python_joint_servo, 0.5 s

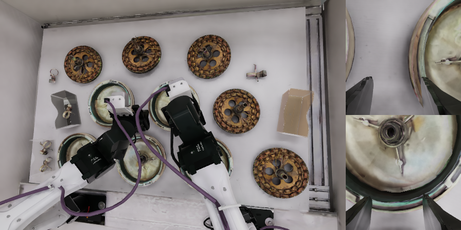R joints 25 92 62 -22 -7 5, 340 -112 102, 49 36 -80, 43 -89 -14, 47. L joints -45 101 62 -7 -32 -37, 357 42 84, 79 -5 -62, 3 -99 12, 43. Camera 292 -197 698, 9 19 -98, 2 -98 -19
right.servo_j([0.440, 1.605, 1.089, -0.391, -0.127, 0.094])
right.gripper.move(0.047)
left.servo_j([-0.792, 1.763, 1.085, -0.131, -0.560, -0.648])
left.gripper.move(0.043)

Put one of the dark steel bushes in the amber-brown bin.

right.servo_j([0.461, 1.738, 1.212, -0.351, -0.153, 0.049])
right.gripper.move(0.046)
left.servo_j([-0.799, 1.791, 1.121, -0.081, -0.559, -0.637])
left.gripper.move(0.042)
